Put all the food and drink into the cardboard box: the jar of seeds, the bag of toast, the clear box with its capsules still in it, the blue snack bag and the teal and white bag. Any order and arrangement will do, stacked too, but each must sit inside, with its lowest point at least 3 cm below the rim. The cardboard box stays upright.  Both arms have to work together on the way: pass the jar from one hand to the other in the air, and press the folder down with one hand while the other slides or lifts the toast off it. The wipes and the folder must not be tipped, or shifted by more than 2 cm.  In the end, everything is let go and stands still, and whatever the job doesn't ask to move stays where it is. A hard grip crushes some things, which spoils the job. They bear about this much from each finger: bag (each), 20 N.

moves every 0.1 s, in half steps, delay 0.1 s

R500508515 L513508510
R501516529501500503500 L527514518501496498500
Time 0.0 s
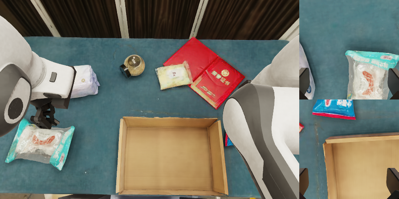C570 R565642286501600496492496400085e556555172 L441642295497600499491498400085e432555179

R503538569500498504488 L566534544500492496494
R504558602499498508488 L601554565499488493494
R505576631497496512481 L629572584495486491491
R506588648496496515490 L644584596493486491495
R506594657496494515481 L649588603491484490492
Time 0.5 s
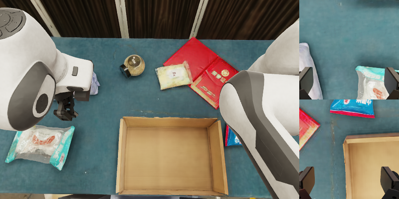C570 R565648299499600500493500400068e557551185 L453647303500600502495502400076e433552188

R504596663496494515489 L650588608491484490495
R503596665496494515481 L650588608491482490492
R503594665496494514489 L649588610491482490495
R505594665496494514481 L651588609494482489492
R505594665499494513489 L651588609494482489495
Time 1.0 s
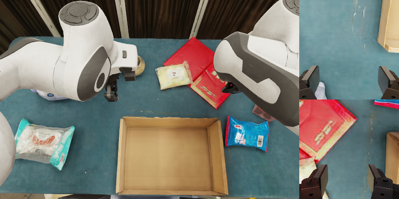C570 R567664325490600500495499400043e561549219 L479660320505600501504501400064e439548217

R504594667499494513480 L653588609494482489491
R506594668499494513489 L651590609494482489495
R506596668501494513480 L651590610494482489492
R509596667501494513489 L650592612495482491500
R511600662500494515478 L646596611497482492489
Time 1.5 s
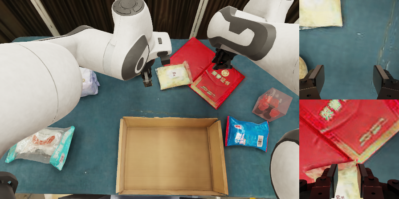C570 R567678353484599500497500400019e563560248 L505673336513599499514498401052e447555244

R509602656499492517486 L643598609497482492494
R506598633497494516487 L622598596498486495493
R504594613497494512495 L601596585499490497500
R499576578498496510500 L566582565500492500500
R496558550499496508500 L540568548
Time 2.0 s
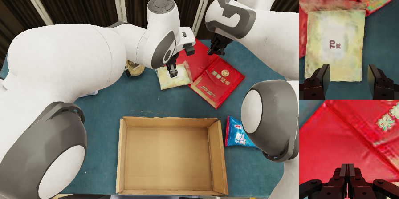C570 R569695376479598501499501400001e566579269 L527688350518598498522495403042e457569264

R494534528497496507500 L521546533
R496516515497498507499 L509526524
R494504508498498506499 L506514518
R496502505498498506499 L504508515
R496504500498498506499 L506510511
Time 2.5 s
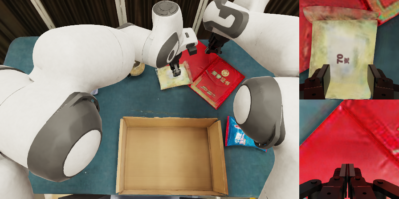C570 R569700381478598501500501400001e567586274 L530694354518598498524494403042e460576270

R496506498498498506499 L505512509
R496506500498498506499 L506512507
R497506501 L504510506
R499504502 L504506506
L500502504
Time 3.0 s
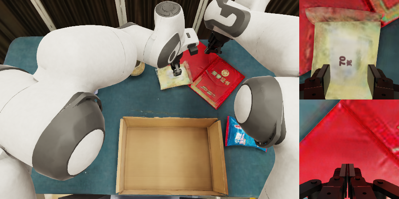C570 R569700381476597499501499400001e568587275 L531695355517599499524495403042e460577270

hold
hold
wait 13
R501506498 L501508498501504498500
R501516498 L501520498
R501528498 L503534499501508498500
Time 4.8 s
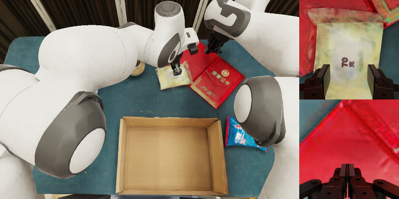C570 R569701381475597499501500400001e568588275 L531695356517599500525495403042e461577271

R501536498 L503544499501508498500
R500538500 L504548500501510498500
R500532504 L504540502501508498500
R501528509 L506536502501506498500
R502526512 L506534502
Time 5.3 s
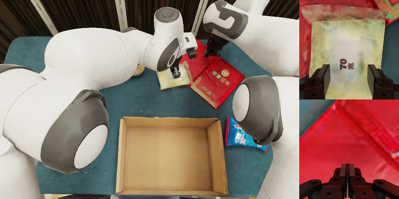C570 R569705379475597497501497400001e568589276 L531701355517599499522496403042e461579272

R501526513507500499499 L507536505503506499500
R501524513507500499499 L507532505503506499500
R501524513 L505532504
R499524513 L505530504
R499522513 L505528504
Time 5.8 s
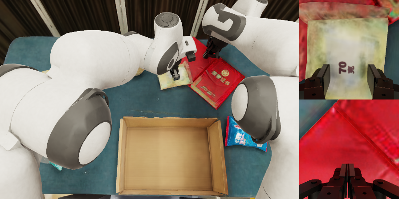C570 R569708379475597497501498400001e568591277 L531705355517599500521496402042e462581274

R499518513 L505524504
R499516513 L505524504
R501514513 L505524504
R501514513 L505524504
R501514513 L505526504
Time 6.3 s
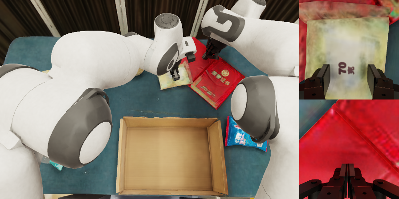C570 R569710379475597497501498400001e568591277 L531705355517599500521496402042e462582274

R501516513 L505526504
R501516513 L505524504
R501514513 L505524504
R500514515 L505524504
R500514515 L505522504
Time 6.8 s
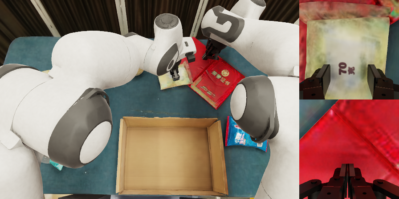C570 R569710379475597498501498400001e568592277 L531706355517599500521497402042e462582274

R499516513 L505522504
R499516513 L503522503
R499516513 L503522503
R499516513 L503522503
R499518513 L503522503
R500518511 L503522503
R500516511 L503520503
R500516511 L503520503
R500514511 L503520503
R500514511 L501520498
R500514511 L497520492
R501514509 L489518476
R501514509 L478516460
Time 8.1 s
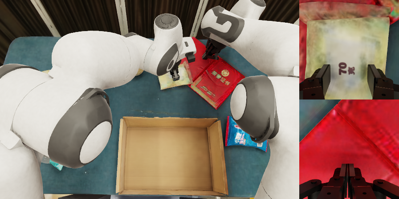C570 R569710380475597498501499400001e568592277 L531706355517599500521497402042e462581274

R501514509 L468514443
R501514509 L458510425
R501514509 L450508413493502501500
R501514509 L446506407493502501500
R501514509 L444504406493502501500
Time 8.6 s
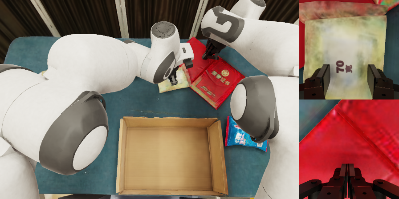C570 R569711380475597498501499400001e568592277 L528706350518598503520499402042e461578271

R501514509 L444504406493500501500
R501514509 L454502424493500501500
R501514509 L459504432494500499500
R501514509 L464502441494500498500
R501514509 L467500445494500498500
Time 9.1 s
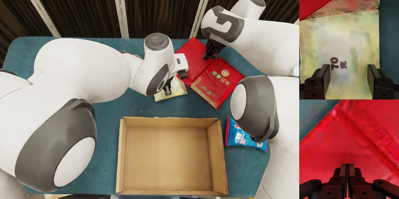C570 R569711380475597498501499400001e568592277 L522707339516599502519499402042e458572267

R501514509 L470500452494498498500
R501514509 L473500456
R501514509 L476500459
R501514509 L478500460
R501514509 L478500460
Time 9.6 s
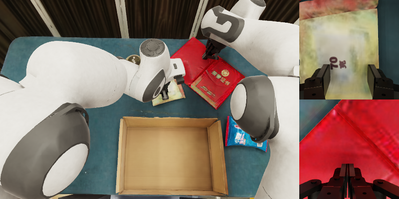C570 R569711380475597498501499400001e568592277 L519707335516599502520498402042e457570264

R501514509 L479500463
R501514509 L478500465
R501514509 L482500471
R501514509 L484500476
R501514509 L485500478
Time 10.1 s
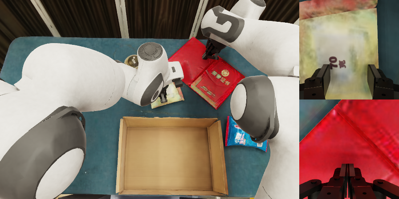C570 R569711380475597498501499400001e568592277 L518707332516599502520498402042e456568263

R501514509 L487500479
R501514509 L500500500500500500500
R501514509 L500500500
R501514509
R501514509
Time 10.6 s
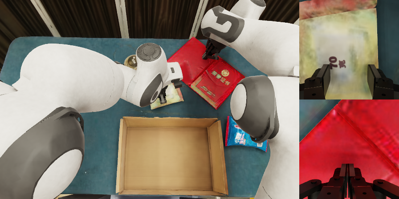C570 R569711380475597498501499400001e568592277 L517707331517599501520498402042e456568263

R501514509
R501514509
R501514509
R501514509
R501514509
R501514509
R501514509
R501514509
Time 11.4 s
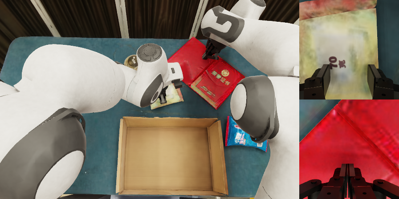C570 R569711380475597498501499400001e568592277 L518707331516599501519498402042e456568263

R501514509
R501510509 L501496503
R501506509 L501492503
R501496509 L501482503
R501488509 L501474503
R501476509 L501462503
R499464506 L500454500
R490462489501498498499 L498450495
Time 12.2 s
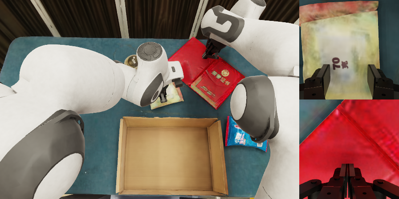C570 R569710380476597499501500400001e568591277 L518705332516599503519499402042e456567261

R480464472500494496499 L497450492
R454462430500486489514 L481442489496496498500
R431460392502478481507 L465434485497494497500
R412456360502472475511 L437444479499488493490
R402450338502470470500 L413456476501484492490
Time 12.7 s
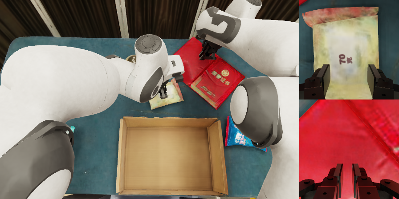C570 R562707376478598500508501400011e565585274 L517697333517598504521500402041e454563257

R407448327503468468513 L401488473504482491486
R416450325504468465508 L401512473506482492494
R436466340504474471508 L429534474505488493500
R450480359503482477500 L453546478502494496500
R476496398504492485500 L481538483
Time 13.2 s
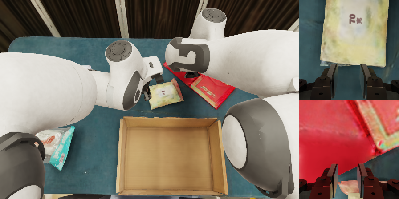C570 R542702352494600498530500405024e554569261 L501697331521597508532501405026e448559252

R501506433505498489500 L499532493
R515502461504502491500 L505520498
R518496477503504493500 L506514502
R517490486502504494500 L506508502
R512486488502504494500 L503506503
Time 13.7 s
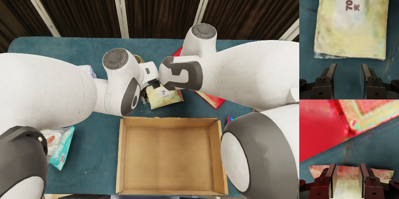C570 R539705343497600499533500406025e551566256 L499701329521597509532501405026e448559254

R509486489502504494500 L503506503
R507486488502504494500 L503506503
R507486488 L503506503
R503490488 L503504503
R501494492 L503502503
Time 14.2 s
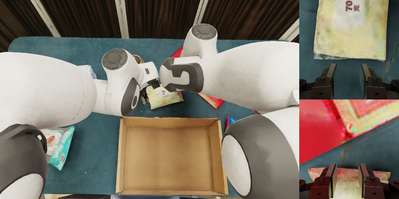C570 R540704342499600499532500405025e551565255 L499701329522597509532501405026e448560254

R502498496 L503500503
L503500503
L503498503
R500502504
R498502504
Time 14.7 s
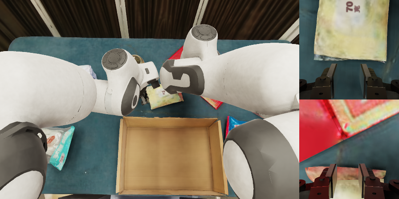C570 R540703341500600500531500405025e551564254 L500701329522597509532501405026e448560255

R498502504
R498502504
R498502504
R498502504
R498502504
R498502504
R498502504
R498502504
R498502504
R498502504
R498502504
R499504502
R499504502
R500504500
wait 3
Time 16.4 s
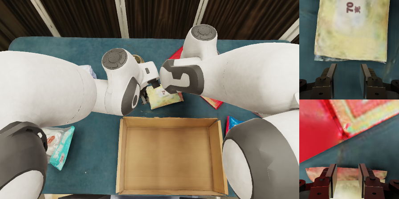C570 R540703341500600500531500405025e551564254 L500701329522597508532501405026e448560255

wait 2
R498504499 L496504498500502500500
R498510499 L495510496
R498514499500502500500 L492514494500504500500
R498518499 L488518493
R496518500500504500500 L486522492498504499500
R496514500 L487516494
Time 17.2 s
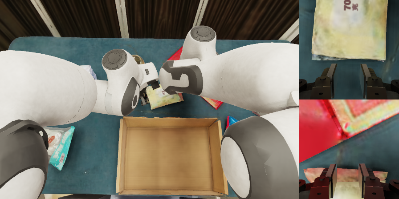C570 R540705341500600499531499405025e551565255 L499703329522597507531500405026e448560256

R495512502 L491518496
R497514503 L493518495
R497514501 L495520496
R497518501 L496522498
R497518501 L496522500
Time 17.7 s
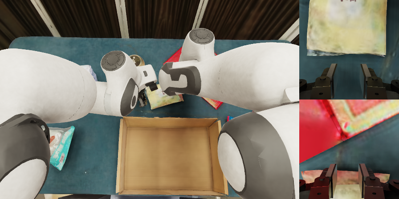C570 R540707341500600499531499405025e551566257 L498706328522597505530499405026e448562258

R497518501 L497524501
R497518503 L498524504
R497518503 L498524504
R497518503 L500524504
R498518504 L499524506
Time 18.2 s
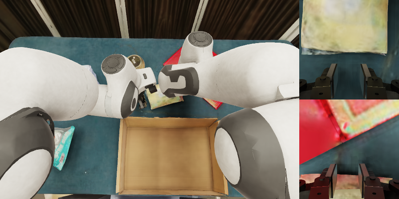C570 R540711341500600499531499405025e550568258 L497710327522597505530498405026e448563260

R499512502 L501518507
R499508502 L501512509
R499502502 L501506509
L501502509
L501502509
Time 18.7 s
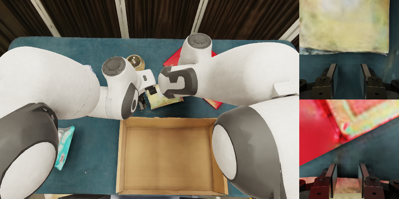C570 R540713341500600499531499405025e550569260 L497712326522597505530498405026e448565262

L501502509
L499502506
hold
hold
hold
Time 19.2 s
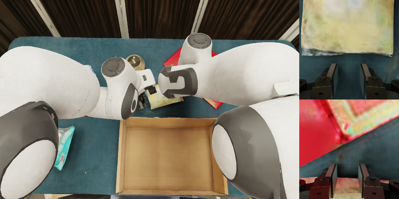C570 R540712341500600499530499405025e550569260 L497712328522597507530500405026e448565262

hold
R493500497 L508500501
R485500496 L516500503
R477500492 L525500507
R473500491 L531500509
R474500489 L533500510
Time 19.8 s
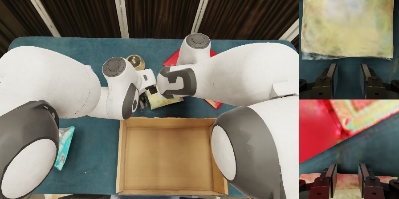C570 R538712341500600499530500405025e550569260 L499712328523597507529500404026e448565263

R479500489 L533502510
R487500490 L525502508
R489500491 L521502507
R489500491 L519498506
R489498491 L520496504
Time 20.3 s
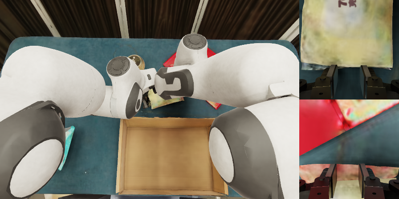C570 R536712341500600500530500404025e549569259 L502712329523597508528501404026e450566263

R491490490 L520488504
R491482490 L520480504
R491460490 L520460504
R493440491 L518440503
R491418490 L519418502
R492404483 L517400501
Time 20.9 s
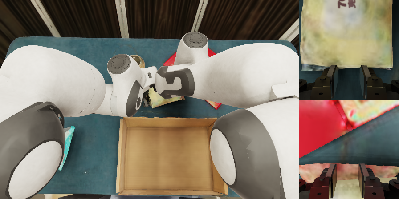C570 R536710342500600501529501404025e549568258 L502710330523597507529500404026e450565262

R492422479 L514416497
R491446475 L513438495
R492470473 L513462490
R491486470 L512478488
R491492470494498498500 L513482486
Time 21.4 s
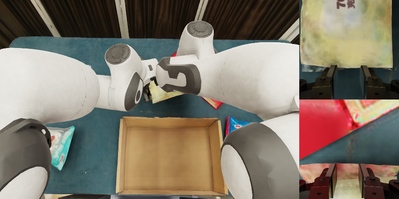C570 R536700343499600502529502404025e550563253 L503701331523597507528500404026e449561256

R493490471 L512482488
R491488475 L513482490
R492488479 L511480494
R491486481 L511482494
R491488481 L511482496
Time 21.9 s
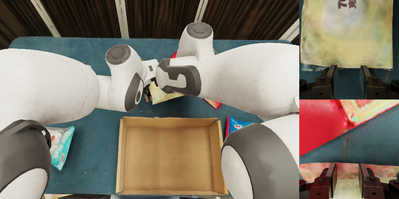C570 R536700342500600501529501404025e550563252 L503701330523597506529499404026e448560255

R491488481 L511482496
R490488483 L511482496
R490446483 L511440496
R490404483 L511398496
R492368479497500503500 L508362491
R491346475497500507500 L508340486
R490370448495504511500 L505362463501504503500
R488404421494508513500 L499394441501508503500
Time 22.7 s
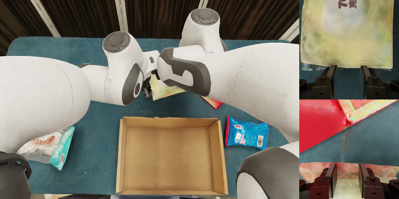C570 R537685341499600500529501404025e552557244 L503685330522597506528499404026e447555245

R487438403494510515500 L497430425501510503500
R487470388494512515500 L497460410499512502500
R489484380494514513500 L495478404499514502500
R487490377496516514500 L494486402499516502500
R487488408498512510500 L497488427502512501500
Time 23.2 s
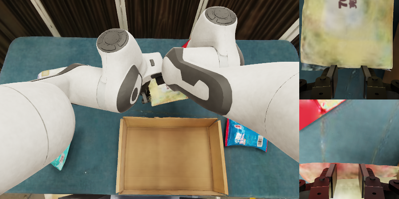C570 R536676327493600497522499402025e555551229 L502675319521598504521499402026e444550230

R486488411502512512500 L497486427502512501500
R485486409502512512500 L496484424502512501500
R484488400503514512500 L495484415502514501500
R486488420504512511500 L499484432500510500500
R485486418504512511500 L498484429502512501500
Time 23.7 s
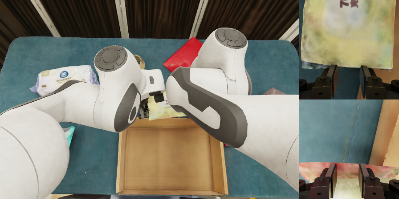C570 R536676311488599496514497401025e557548217 L500676306520598502514499401026e443548220

R485486413504514511500 L497484425502512501500
R484488402504516511500 L496486413500514500500
R485488424505512509500 L497486431501510498500
R484490421507512509500 L496490429501512498500
R483494417506514511500 L495496426503514499500
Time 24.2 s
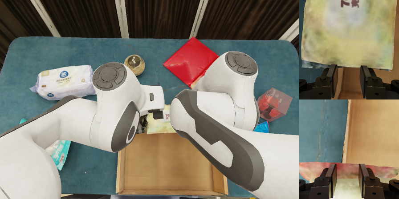C570 R535677297484599496507497400025e560547204 L500675295519598500507499400026e441548210

R481500407506516511500 L495500415502516501500
R482526416507514514500 L496526422501514503500
R483548432508510517500 L496548433501510503500
R485568459508504517500 L499570456
R489582480507500514500 L502586475
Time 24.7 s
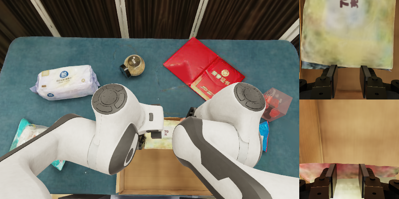C570 R534682283477597498498498400025e562548195 L498680283517599499499500400026e439548205

R493590497505498509500 L507598488
R496594505 L511602494
R498574510 L512580497
R497568512499494497500 L516572498
R496558520 L517562501
